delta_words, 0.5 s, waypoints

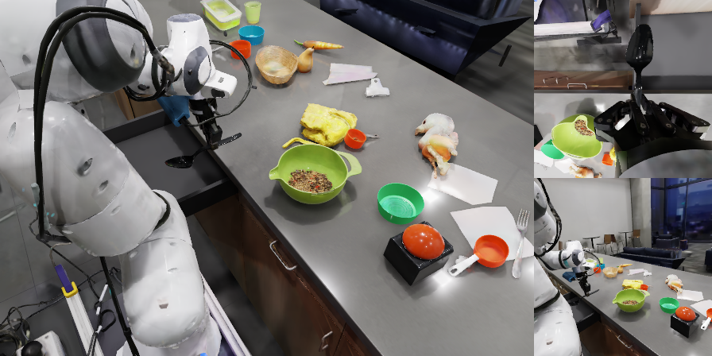R -150 672 772, 6 100 -1, -51 4 86, 20. Camera 787, 0 72 69, 100 0 0

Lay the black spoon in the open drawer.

R left 117 down 87 away 37 tipnear 3 ccw 7 tipleft 8 close 19
